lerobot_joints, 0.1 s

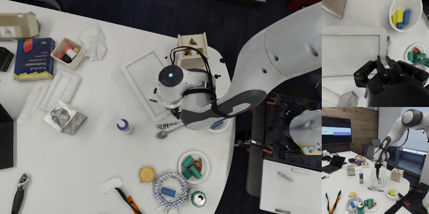R joints -5 36 6 -118 -5 149 -39, 564 11 154, -7 0 -100, -67 74 5, 27. Camera 569 233 992, 5 -26 -96, -98 -20 0
{"j1.pos": -5.3, "j2.pos": 35.7, "j3.pos": 5.7, "j4.pos": -118.4, "j5.pos": -5.4, "j6.pos": 149.5, "j7.pos": -39.2, "grip.pos": 30}

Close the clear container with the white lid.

{"j1.pos": -6.5, "j2.pos": 35.9, "j3.pos": 7.1, "j4.pos": -116.9, "j5.pos": -3.6, "j6.pos": 145.6, "j7.pos": -39.9, "grip.pos": 0}
